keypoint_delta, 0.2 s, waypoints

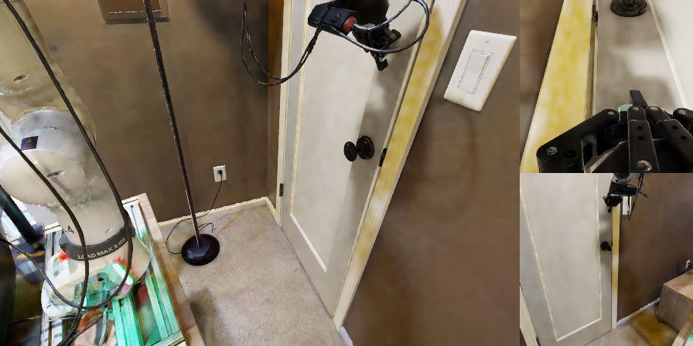R 273 157 625, 50 85 16, -31 0 95, 0. Camera 1285, -1 59 81, 100 1 0

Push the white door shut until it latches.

R509500504502501495499501503
